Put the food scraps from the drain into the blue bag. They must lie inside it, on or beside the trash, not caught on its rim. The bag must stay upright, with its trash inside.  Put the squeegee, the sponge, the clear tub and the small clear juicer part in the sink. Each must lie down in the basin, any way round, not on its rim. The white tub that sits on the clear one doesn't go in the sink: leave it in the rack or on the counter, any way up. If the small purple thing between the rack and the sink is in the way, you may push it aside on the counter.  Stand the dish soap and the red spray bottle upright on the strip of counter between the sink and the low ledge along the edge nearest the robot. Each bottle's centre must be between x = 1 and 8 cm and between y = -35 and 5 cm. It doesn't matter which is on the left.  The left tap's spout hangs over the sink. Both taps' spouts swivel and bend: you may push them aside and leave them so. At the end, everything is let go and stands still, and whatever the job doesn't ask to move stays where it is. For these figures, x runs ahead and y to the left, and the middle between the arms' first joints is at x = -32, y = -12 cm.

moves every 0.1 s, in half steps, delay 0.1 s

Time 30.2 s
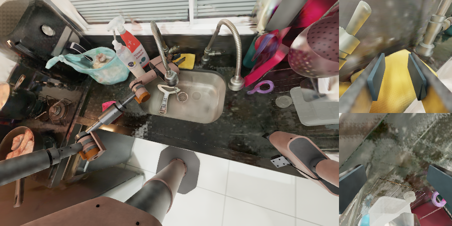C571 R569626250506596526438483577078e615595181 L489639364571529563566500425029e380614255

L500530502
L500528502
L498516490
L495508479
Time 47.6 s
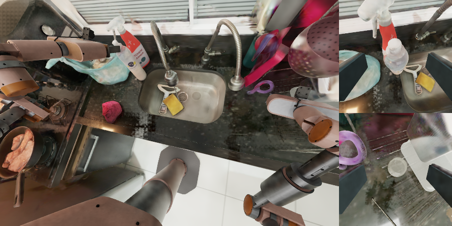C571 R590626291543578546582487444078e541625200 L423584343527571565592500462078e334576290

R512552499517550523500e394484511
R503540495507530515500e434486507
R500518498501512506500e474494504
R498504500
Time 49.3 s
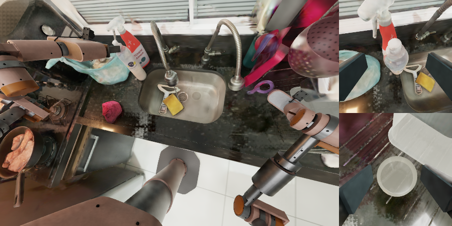C571 R598643295546579540566500425061e539626198 L423584343527571565592500462078e334576290

R500502502500500500472
R500500500500500500490
R500500500500500500491
R500500500500500500491
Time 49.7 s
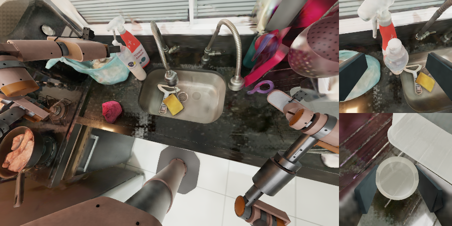C571 R597643295546579541566500425043e540626198 L423584343527571565592500462078e334576290

R500500500500500500491
R497490497
R495478495
R492472493e523500503
R493470495e529500502
R495470495
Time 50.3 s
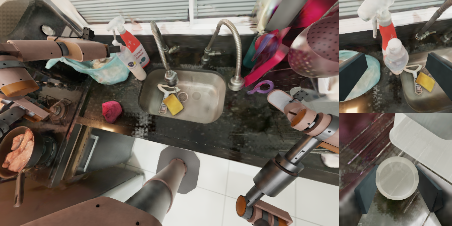C571 R596639294546579541566500425043e541626198 L423584343527571565592500462078e334576290

R494470493
R493474495
R498486498
R498496500e514500499
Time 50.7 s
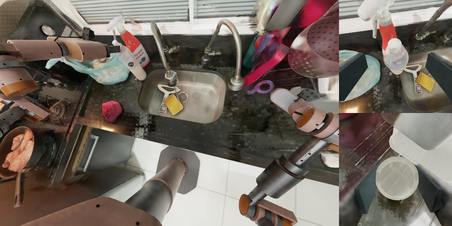C571 R595634293546579541566500425043e543625199 L423584343527571565592500462078e334576290

Re514502497
hold
hold
hold
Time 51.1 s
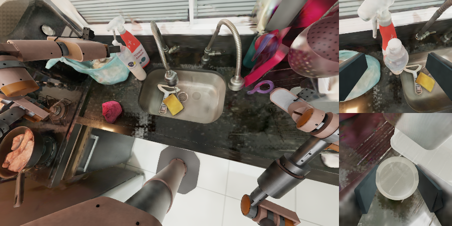C571 R594635293546579541567500425043e545625199 L423584343527571565592500462078e334576290

R495492503500498498490e506500501
R474476510501490496490e515500501
R446458516502482491490e524500499
R421446515503474485490e534500498
R400446510502468481490e545498498
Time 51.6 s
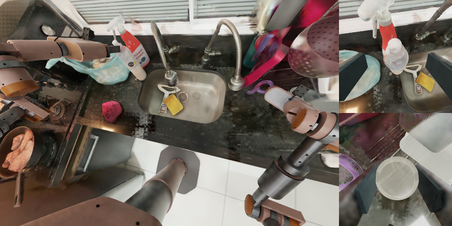C571 R585627296545576547574497433043e549625200 L423584343527571565592500462078e334576290

R387454497498462480490e551496499
R383472481493460477490e553494498
R388490468490462475490e553492498
R402504456489464478490e551492497
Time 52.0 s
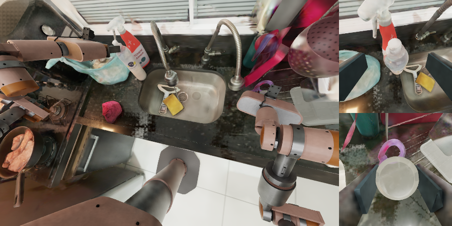C571 R562621293543571556588483455043e558624199 L423584343527571565592500462078e334576290

R422514452489470480490e544492496
R445518457490478484490e534494496
R469514472493486489490e522496497
R487506489497494497490e510498498
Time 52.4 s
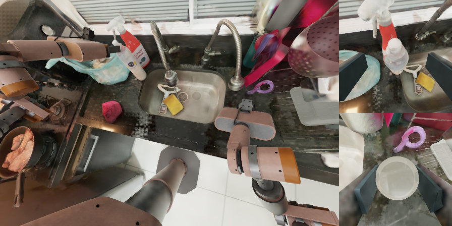C571 R549624284541571558591471472043e565623199 L423584343527571565592500462078e334576290

hold
hold
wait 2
R497502505500498500490e500500502
R484510520498494500490e495498507
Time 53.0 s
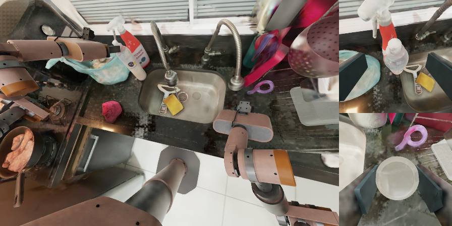C571 R549624284540571558591470473043e565623199 L423584343527571565592500462078e334576290

R467522538494488501490e489496517
R451536556493482504490e485494524
R432548571491476504490e480492529
R417558578489472507490e475488536
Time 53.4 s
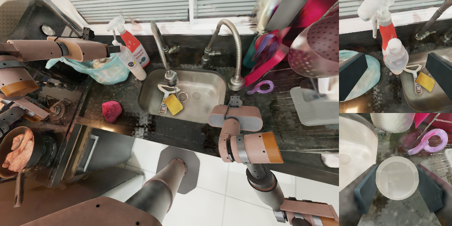C571 R540631295532574559594471485043e563622203 L423584343527571565592500462078e334576290

R404566583490472508490e472486541
R396574585488470509490e467482546
R389580582488470511490e466480549
R388582578489472513490e464478549
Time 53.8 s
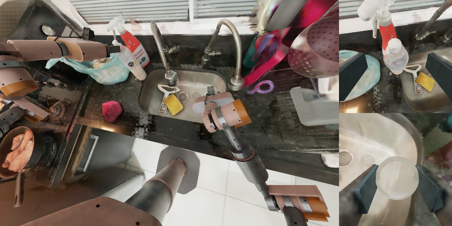C571 R519645312514580558597477508043e557618212 L423584343527571565592500462078e334576290

R391582571491474514490e461476548
R398578566491478514490e461474548
R407576562493482514490e461470548
R418570557495486513490e463470545
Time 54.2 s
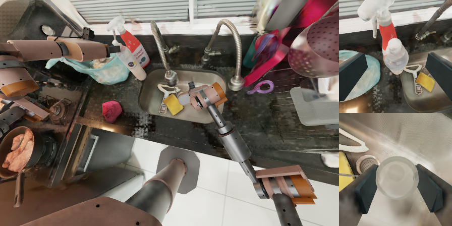C571 R498661326496584554596489525043e550613221 L423584343527571565592500462078e334576290

R434562554497490513490e464470541
R450554550498494511490e465470536
R463546547500498508490e467472534
R477538544502500508490e472474529
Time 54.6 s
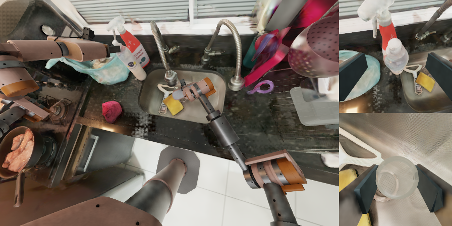C571 R486673337486584553595497530043e543608228 L423584343527571565592500462078e334576290

R486528540503500505490e477478524
R495522532503502503490e480482519
R497514525e485486514
R501508514500502502490e492492508
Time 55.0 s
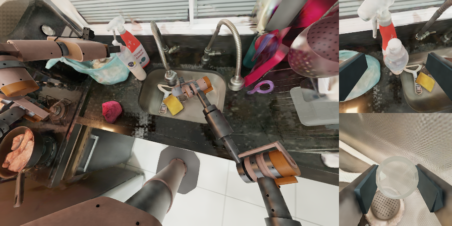C571 R485678343484582554596499529043e539604232 L423584343527571565592500462078e334576290

R501502506e498498502
hold
hold
hold
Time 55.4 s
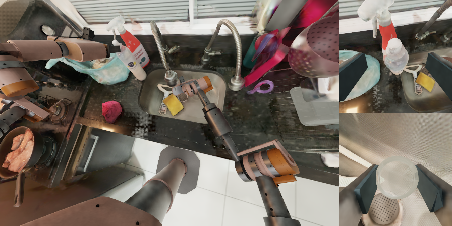C571 R485678344484582554596500529043e538603233 L423584343527571565592500462078e334576290

hold
R500512500
R500524500
R500530498
R500528498
R500516498500500500519
